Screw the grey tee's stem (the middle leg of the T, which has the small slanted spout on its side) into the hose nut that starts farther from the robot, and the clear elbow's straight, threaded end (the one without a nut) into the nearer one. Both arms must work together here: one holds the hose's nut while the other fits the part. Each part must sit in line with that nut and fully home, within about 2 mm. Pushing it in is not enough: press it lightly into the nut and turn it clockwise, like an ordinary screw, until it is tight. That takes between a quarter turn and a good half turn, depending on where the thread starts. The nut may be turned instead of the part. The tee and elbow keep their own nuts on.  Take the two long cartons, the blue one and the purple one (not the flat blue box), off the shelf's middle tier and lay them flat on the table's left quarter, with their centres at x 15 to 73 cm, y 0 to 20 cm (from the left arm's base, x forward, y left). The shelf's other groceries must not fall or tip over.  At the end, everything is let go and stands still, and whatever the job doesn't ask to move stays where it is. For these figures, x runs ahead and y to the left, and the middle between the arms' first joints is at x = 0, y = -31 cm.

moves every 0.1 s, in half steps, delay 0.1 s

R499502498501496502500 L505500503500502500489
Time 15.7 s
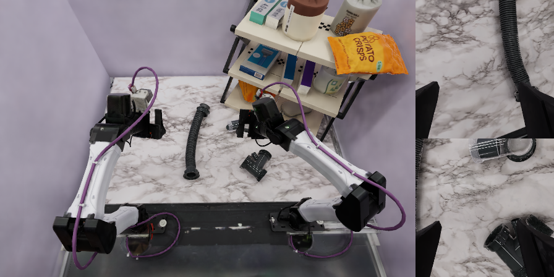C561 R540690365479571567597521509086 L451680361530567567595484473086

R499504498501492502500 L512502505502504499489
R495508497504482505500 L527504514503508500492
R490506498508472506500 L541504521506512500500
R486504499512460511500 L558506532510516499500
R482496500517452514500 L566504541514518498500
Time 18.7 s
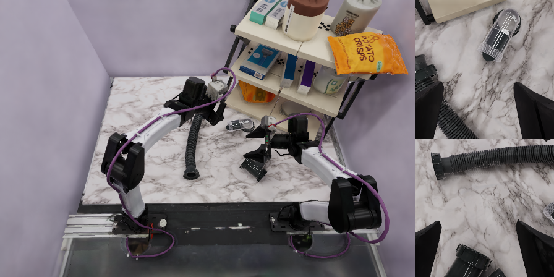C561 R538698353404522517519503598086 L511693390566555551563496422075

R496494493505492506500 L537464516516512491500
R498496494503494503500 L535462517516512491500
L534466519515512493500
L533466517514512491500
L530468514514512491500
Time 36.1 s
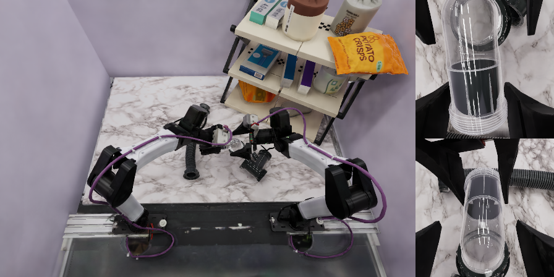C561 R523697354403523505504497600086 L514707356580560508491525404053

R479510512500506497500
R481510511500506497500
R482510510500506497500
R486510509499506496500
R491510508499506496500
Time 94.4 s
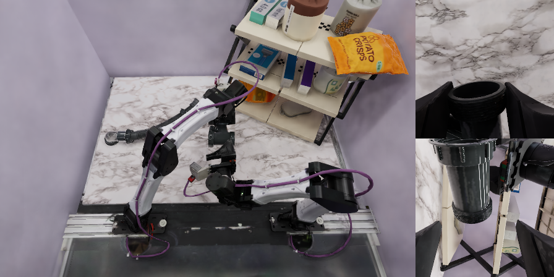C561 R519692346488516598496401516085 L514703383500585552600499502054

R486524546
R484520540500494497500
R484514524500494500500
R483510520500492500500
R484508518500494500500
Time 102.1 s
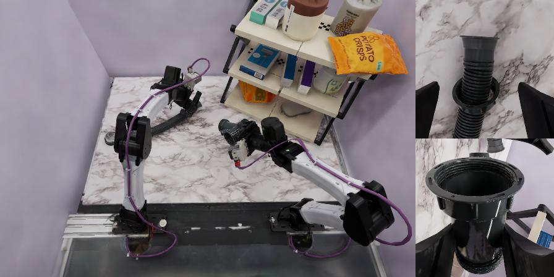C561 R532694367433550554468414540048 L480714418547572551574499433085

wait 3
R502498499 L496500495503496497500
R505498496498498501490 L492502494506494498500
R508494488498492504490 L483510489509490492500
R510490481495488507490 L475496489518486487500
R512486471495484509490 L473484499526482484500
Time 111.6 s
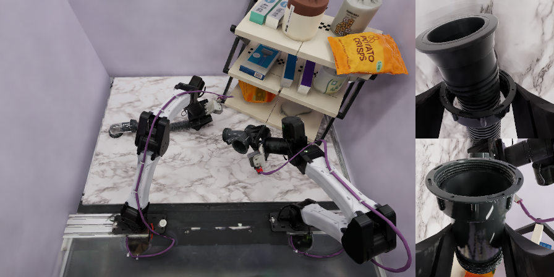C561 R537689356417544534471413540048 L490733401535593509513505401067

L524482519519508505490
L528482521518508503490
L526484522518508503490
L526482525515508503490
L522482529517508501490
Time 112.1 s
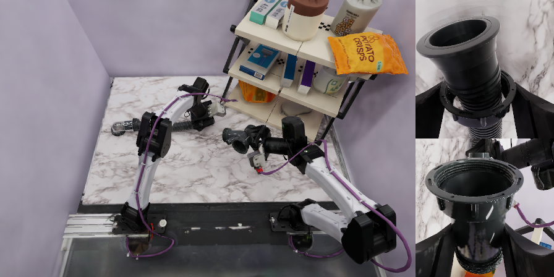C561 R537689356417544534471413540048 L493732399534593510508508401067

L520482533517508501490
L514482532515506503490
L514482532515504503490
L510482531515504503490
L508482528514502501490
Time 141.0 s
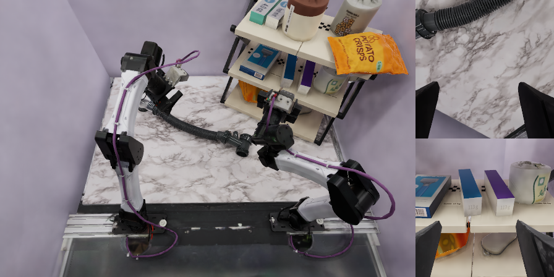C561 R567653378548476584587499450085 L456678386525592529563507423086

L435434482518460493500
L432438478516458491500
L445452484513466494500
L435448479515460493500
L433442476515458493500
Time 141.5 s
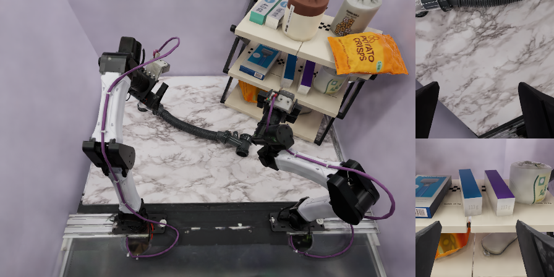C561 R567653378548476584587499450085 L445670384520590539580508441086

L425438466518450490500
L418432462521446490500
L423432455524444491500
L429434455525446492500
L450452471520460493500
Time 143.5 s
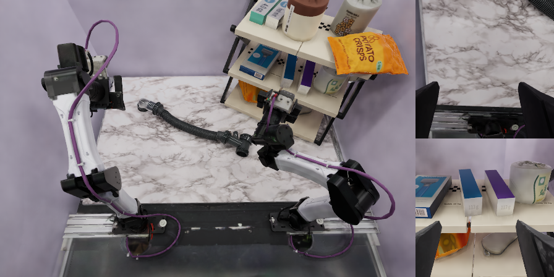C561 R567653378548476584587499450085 L418655366497583555600499507086

L488474510518496506500
L488474510518498506500
L488474510518498506500
L489476509515498506500
L491482508512500505500
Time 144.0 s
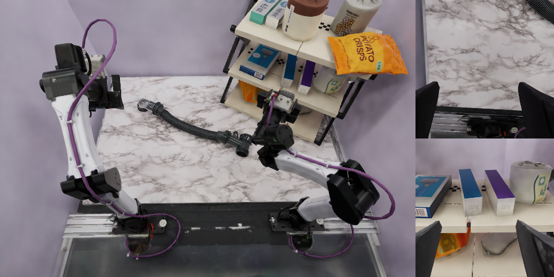C561 R567653378548476584587499450085 L417654366496581558600499509086

L495492507507500502500
L495500507
L498502504
L500504503
L501504502
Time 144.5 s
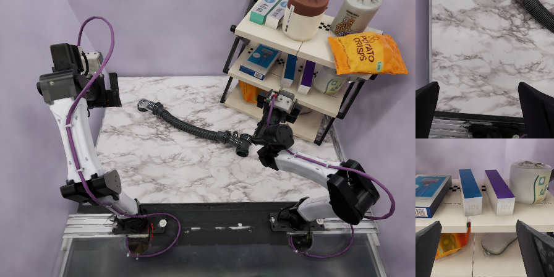C561 R567653378548476584587499450085 L416652367494578562600500510086

L501504502
L501504502
L501504502
L501504502
L501504502
L501504502
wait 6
R501504504497498500471
R503508510496494501471
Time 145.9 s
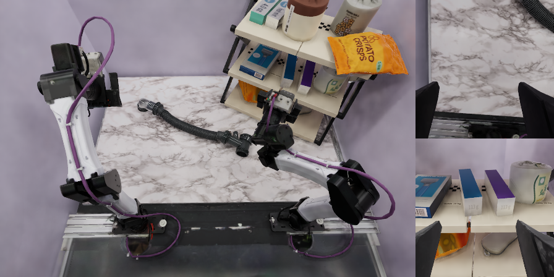C561 R567653378548476584587499450081 L416652367495579562600500509086

R511518522490486503479
R516522531488478507500
R519528541483468511500
R516540550478460514500
R509552558473456515500
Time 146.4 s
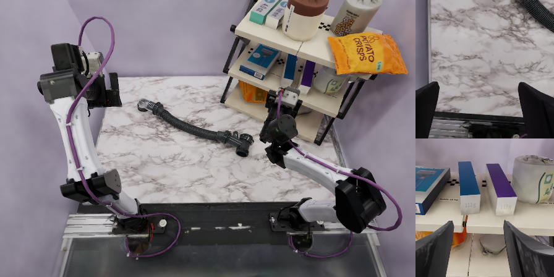C561 R573657383543483589590496456057 L416652367495579562600500509086

R503556560473456515500
R498548559478462514500
R495538559483470514500
R486520543491480511500
R489514540496490508500
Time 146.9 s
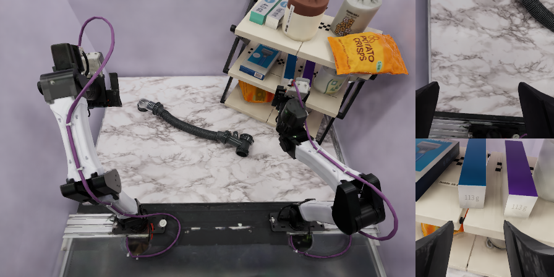C561 R578667394527500596596496473057 L416652367495579561600500509086

R497502537502498506500
R505492540508504506500
R506484529509504505500
R509476524512506505500
R510464521516506507500
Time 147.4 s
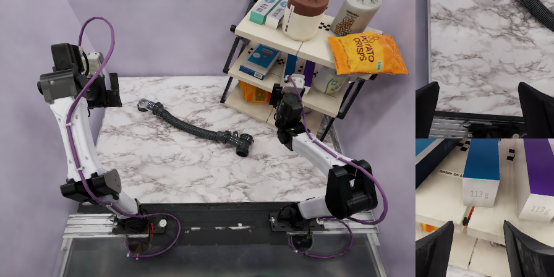C561 R577674401525507597597494476057 L416652367495579561600500509086

R509462524516508507500
R512466524516508507500
R516466526516510507500
R519468529516512507500
R524468532518514506500
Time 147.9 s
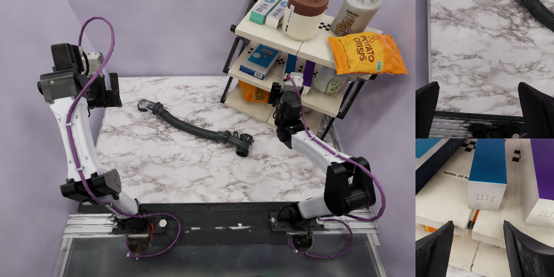C561 R576674403523508597597494478057 L416652367495579561600500509086

R500500500500500500500
R500500500
R503500497
R505500496
R505494496
R505488496504506502500
R506478495507508502500
R506470495509512505500
R515468503512514505500
R523464509515518506500
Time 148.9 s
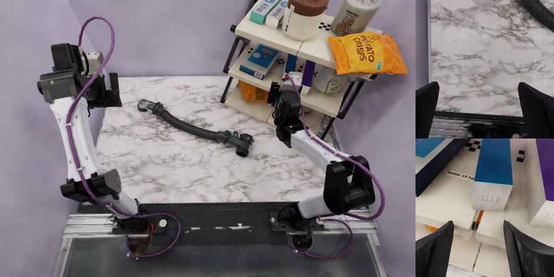C561 R575674403521508597598494479057 L416652367495579561600500509086

R530464517516520507500
R533462524519522507500
R534464534519520507500
R540466542519520507500
R500500500500500500500
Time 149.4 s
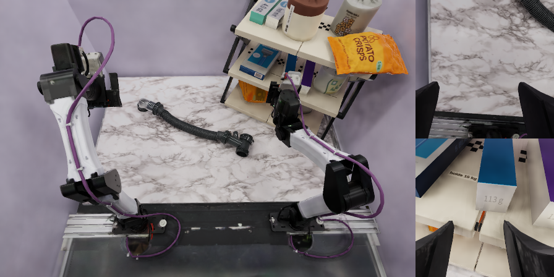C561 R574674404521509597598495479057 L416652367495579561600500509086

R500500500500500500500
R504496483
R507496484
R503496479
R505494475
R503492466
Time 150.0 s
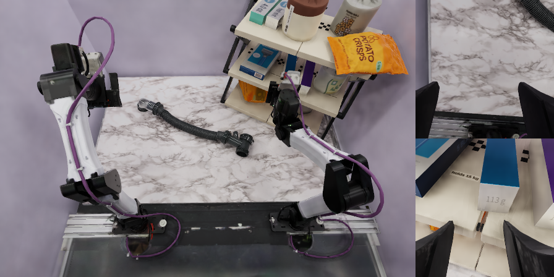C561 R574674404521509597598494480056 L416652367495579561600500509086

R501490457
R500484456505506503500
R501478457508510504500
R509468464514516504500
R514462467516520507500
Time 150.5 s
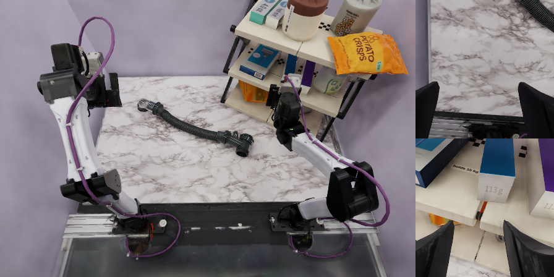C561 R573673399520510597598494480056 L416652367495579561600500509086

R518462472519522507500
R519456476521520509500
R520462486519518507500
R519466495516514507500
R515468496516510507500
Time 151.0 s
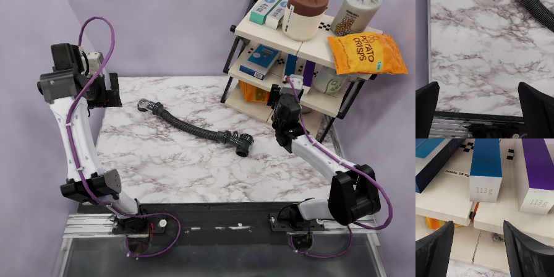C561 R575671397527507596596495473056 L416652367495579561600500509086

R514472501515508506500
R516472507514508507500
R515474508514508507500
R515476511512508505500
R512474511512506505500
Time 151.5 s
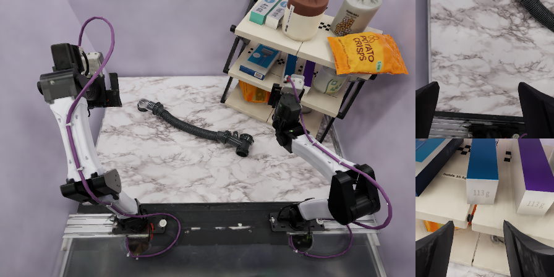C561 R576671397528506596596496472056 L416652367495579561600500509086

R511468509515506506500
R508464506516506507500
R505462506516504507500
R504464505515504506500
R504464505515504506500
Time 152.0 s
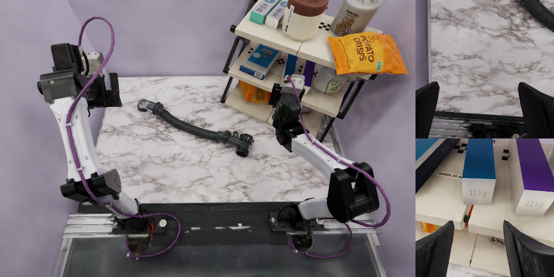C561 R577671398529506595596496471056 L416652367495579561600500509086

R504468505512504505500
R504478502509504505500
R503488500505502503500
R504498499
R505504496
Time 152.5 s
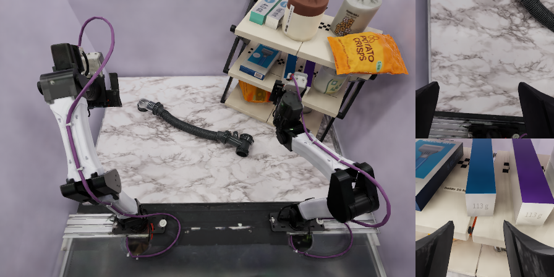C561 R577667399529501596596500471056 L416652367495579561600500509086

R505506496
R503506497
R503506497
R502506499
R500506497
R500506497
R500506497
R500506497
R499506498
R499506498
R500504497
R500504497
R500506497
R499506498
R499504498
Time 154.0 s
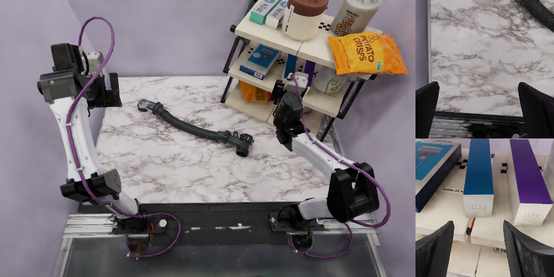C561 R577667399530500595595501470056 L416652367495579561600500509086

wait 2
R502502506
R505502512
R509504524
R512506537
R510506546500500500500
R505498553
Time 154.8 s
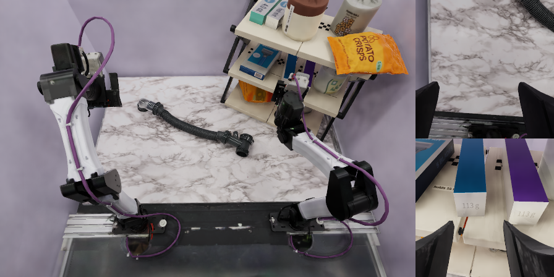C561 R580670400533503594594499467056 L416652367495579561600500509086

R501482554507496502500
R500476552510494502500
R500476552510494502500
R498478551513494503500
R495476544513494503500
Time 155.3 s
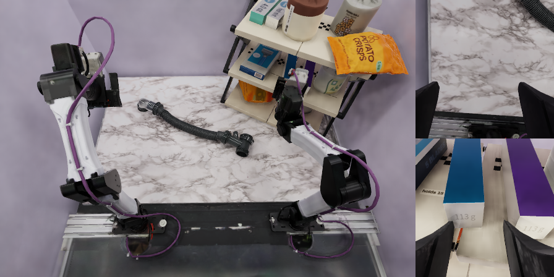C561 R583673407534505594594497466056 L416652367495579561600500509086

R497474539513494503500
R497470537513494503500
R497472537511494501500
R497472537510494502500
R497474537510496502500
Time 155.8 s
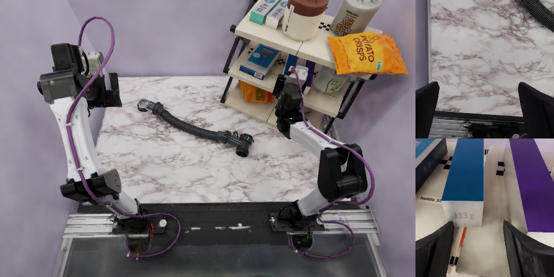C561 R583674411533505594594498467056 L416652367495579561600500509086

R497474537510496502500
R497476531510496502500
R498478525510496502500
R497476521510496502500
R495476519510496502500
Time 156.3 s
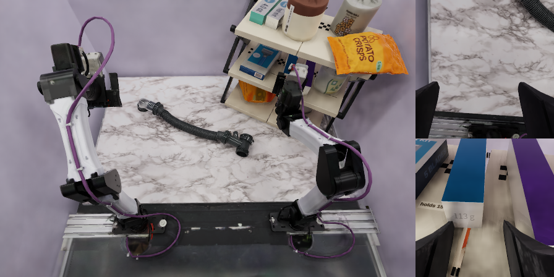C561 R584674414533505594594498467056 L416652367495579561600500509086

R495476519510496502500
R495476519510496502500
R496476517510496502500
R496480511508498501500
R497486505506498500460
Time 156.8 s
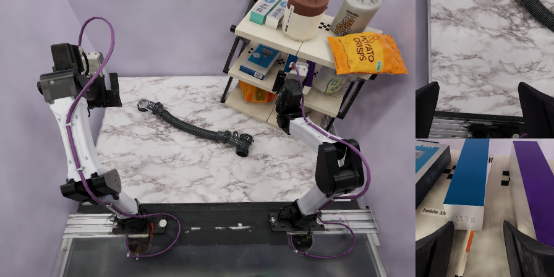C561 R584672415532503595595499468056 L416652367495579561600500509086

R497492503503500500460
R498498501500500500460
R500504500499500498482
R499506498499500498489
R499506498
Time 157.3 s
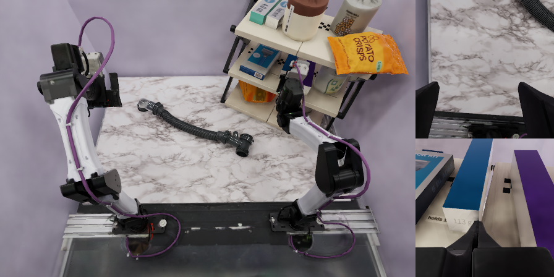C561 R583670416531500595595501469000 L416652367495579561600500509086

R499506498
R499506498
R500506497
R502506499
R502506499
R502506499
R500506497
R502506499
R502506499
R502506499
R500506497
R499506498
R500506497
R502504499
R502504499
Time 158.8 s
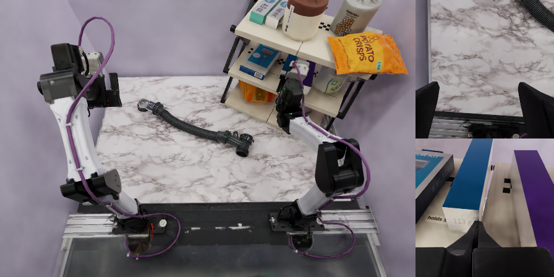C561 R583670416531500595595500469000 L416652367495579561600500509086

hold
hold
R499502498498500501540
R499502496498500501540
R498502491498500501540
R497504487498500501522
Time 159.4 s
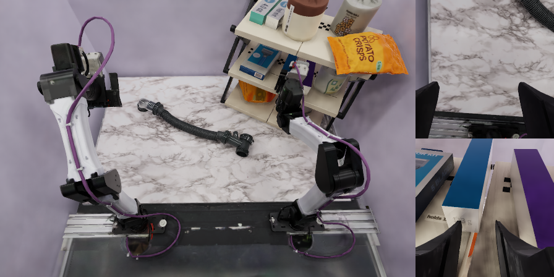C561 R583671416531501595595500469040 L416652367495579561600500509086

R496502485498502501518
R496494485501502502509
R489488491504506502500
R485486492504508502500
R479484497504512502500
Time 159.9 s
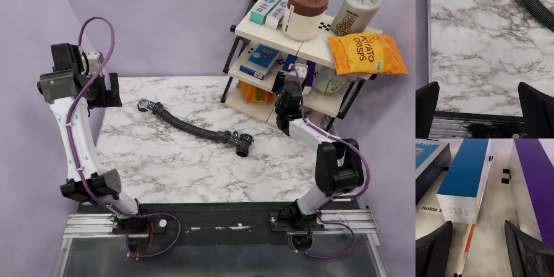C561 R583674415532503595595499468059 L416652367495579561600500509086

R477484501504514502500
R480486507504516502500
R481486511503516503500
R486486514501514502500
R492488512501512502500
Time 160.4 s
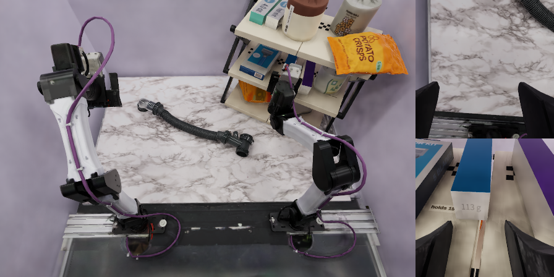C561 R580674415538502592592499462059 L416652367495579561600500509086

R499488514501508502500
R501488517
R504488523
R508488528
R512488529
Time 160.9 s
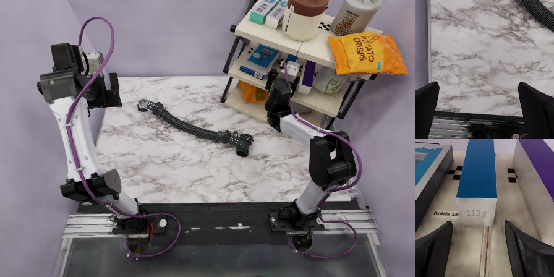C561 R579674418541502591591499459059 L416652367495579561600500509086

R512488529
R511488525
R508488522
R505488522
R504488523
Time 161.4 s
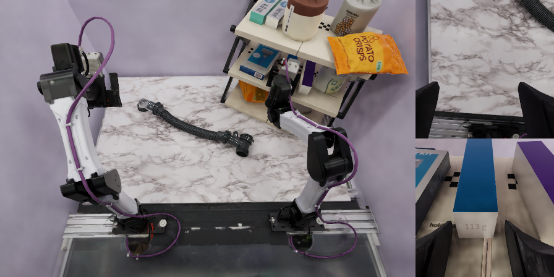C561 R581674421543502590590500457059 L416652367495579561600500509086

R504488520
R503488519
R503488519
R501488517
R500488516
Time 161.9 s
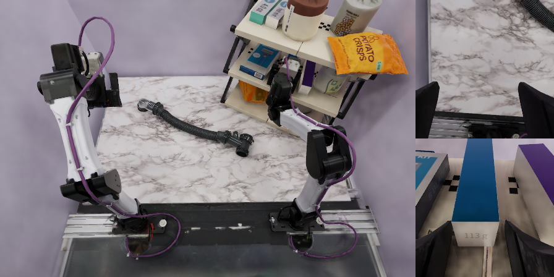C561 R582674424543502590590500457059 L416652367495579561600500509086

R499488511
R498488510
R498488510
R498488510
R499490508500498500460
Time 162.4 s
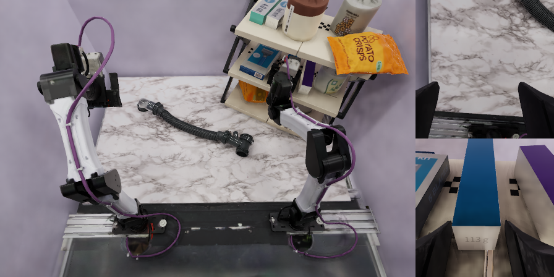C561 R582674425542502591591500458059 L416652367495579561600500509086

R500492503500498500460
R500498500500500500460
R500498500500500500466
R500498500500500500467
R500498500500500500468
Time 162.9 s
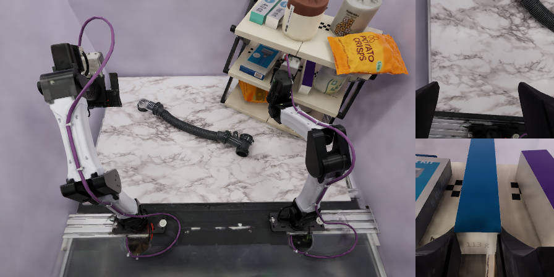C561 R582673425542502591591500458033 L416652367495579561600500509086

R500500500500500500468
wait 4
R499498498
hold
R499496496
R498492494
R495490488
R492488481
R487486469
R485486458
R478486440
R472486427
R468484415501500502490
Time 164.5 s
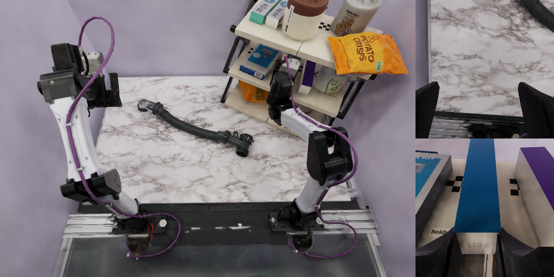C561 R581673422541503591591499459033 L416652367495579561600500509086

R470484408504498502490
R472482401
R472482395504498502490
R483482420
R484482419505498503490
